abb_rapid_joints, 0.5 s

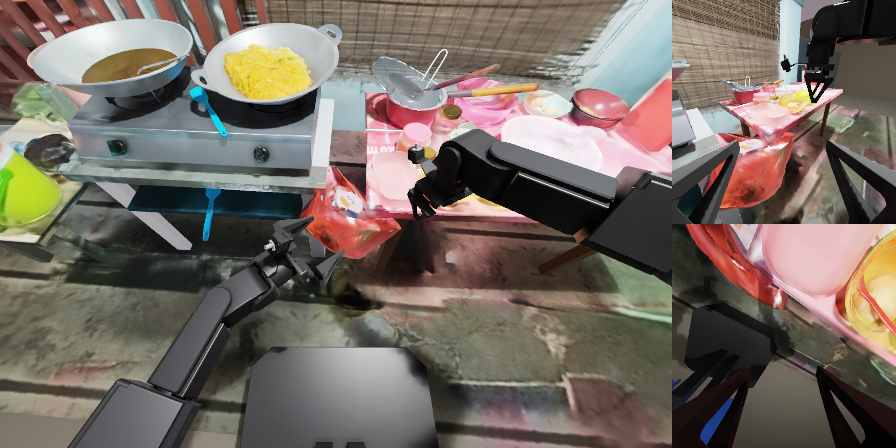R joints -49 38 71 -94 -60 -21 83, 536 -190 22, 1 0 -100, 51 -86 0, 74. L joints -7 -15 -17 93 8 -33 9, 464 45 22, 65 -76 0, -76 -65 1, 100. Torso joints 80. Base. Camera 218 27 491, 51 -1 -86, 0 -100 1
T_ROB_R: MoveAbsJ [-48.8,38.0,71.3,-93.6,-60.3,-21.5,83.0], vmax, fine, tool0;
T_ROB_R: g_MoveTo 73.5;
T_ROB_L: MoveAbsJ [-6.7,-15.0,-16.6,92.7,8.0,-32.7,9.2], vmax, fine, tool0;
T_ROB_L: g_MoveTo 99.6;
Set_torso [80.0];
Set_base [0.0,0.0,0.0];

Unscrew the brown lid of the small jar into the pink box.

T_ROB_R: g_MoveTo 74.3;
T_ROB_L: g_MoveTo 99.3;
Set_base [24.9,-5.4,0.0];
